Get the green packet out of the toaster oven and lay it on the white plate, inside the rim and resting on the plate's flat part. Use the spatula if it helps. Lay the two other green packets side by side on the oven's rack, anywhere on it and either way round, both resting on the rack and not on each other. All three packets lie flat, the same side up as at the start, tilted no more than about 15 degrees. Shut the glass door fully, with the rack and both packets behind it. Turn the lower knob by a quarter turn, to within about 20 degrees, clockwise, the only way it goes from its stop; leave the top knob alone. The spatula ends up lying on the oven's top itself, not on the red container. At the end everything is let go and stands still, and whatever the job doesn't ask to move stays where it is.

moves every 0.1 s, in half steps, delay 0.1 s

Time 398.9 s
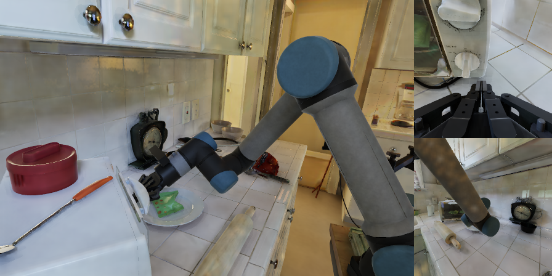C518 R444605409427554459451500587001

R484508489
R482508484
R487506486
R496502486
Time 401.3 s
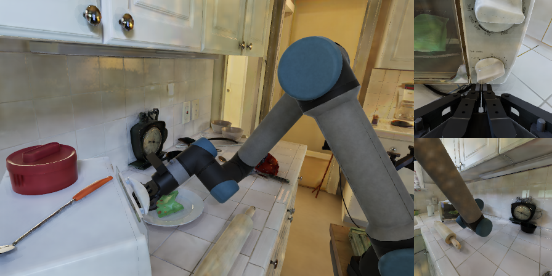C518 R445606399427554459451500587001

R504494493
R504494493
R504490493
R504488493
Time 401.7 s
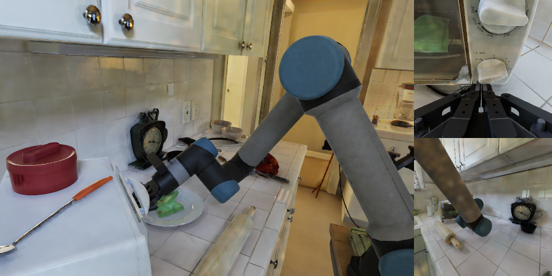C518 R445606398427554459451500587001

R504488495
R503494497
R503496497
R503496497
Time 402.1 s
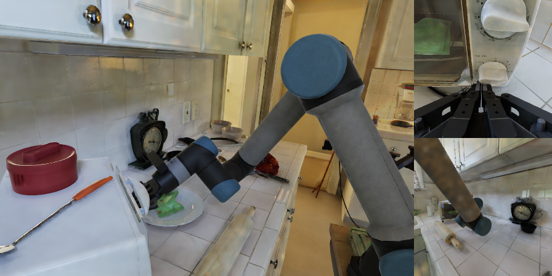C518 R445605398427554459451499587001

R503498497
hold
hold
hold
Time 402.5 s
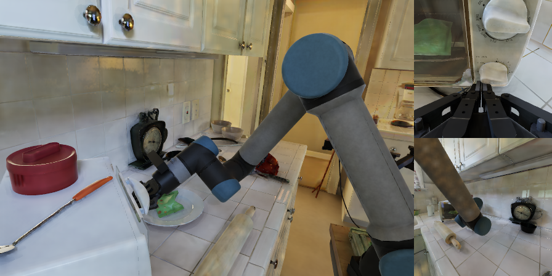C518 R446605397427554459451500587001

hold
R507502504
R514504508
R523500513498502499540
R527496516498502499540
R529490516500500500540
R525492515499500502540
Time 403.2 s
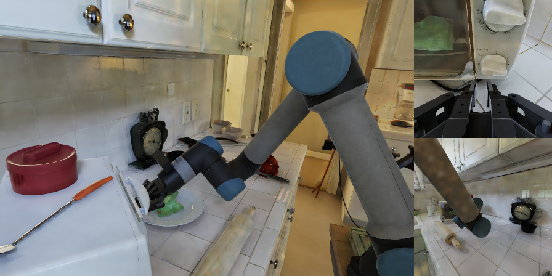C518 R450604399427554459452500588021

R528466525499500502540
R536440535500500500540
R535426539502500501533
R530438534500500500521
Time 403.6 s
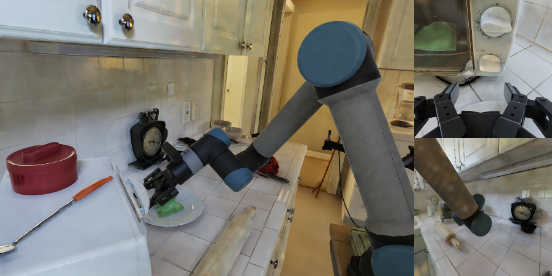C518 R455597404427554459451500587070

R515466519499500502508
R508486509
hold
hold
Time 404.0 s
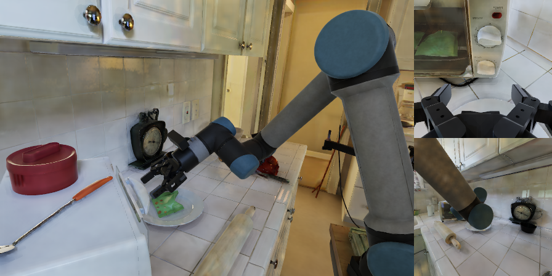C518 R458591407426554459451500587085

hold
hold
hold
hold
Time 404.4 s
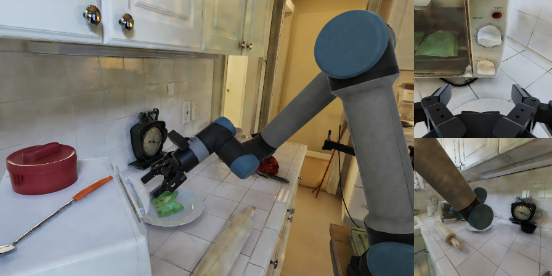C518 R458591407426554459451500587085

hold
hold
hold
hold
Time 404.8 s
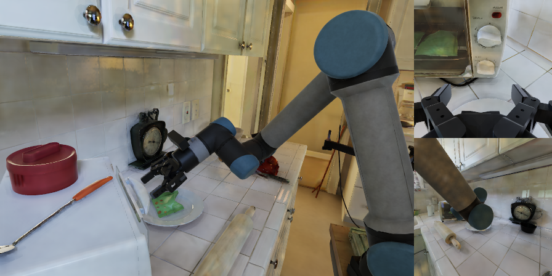C518 R458591407426554459451500587085

hold
hold
hold
hold
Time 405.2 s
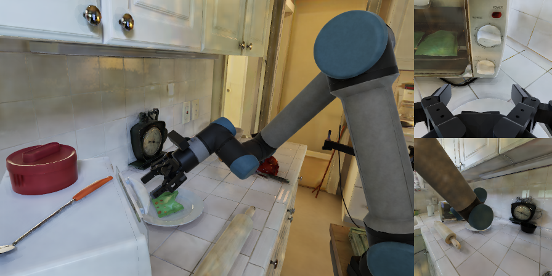C518 R458591407426554459451500587085

done
